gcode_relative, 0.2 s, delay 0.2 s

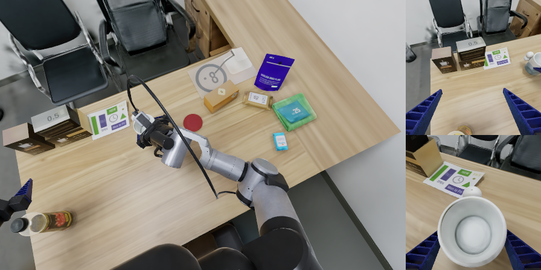R 551 -51 103, 72 33 -61, 42 -91 0, 91. L 442 321 329, 80 -20 -56, -25 -97 -1, 103. Camera 164 -129 892, 30 -14 -94, -43 -90 -1

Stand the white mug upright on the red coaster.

T1 G91 G1 X-3.0 Y-26.6 Z-0.1 A-0.3 B-0.1 C-2.4 S71.7
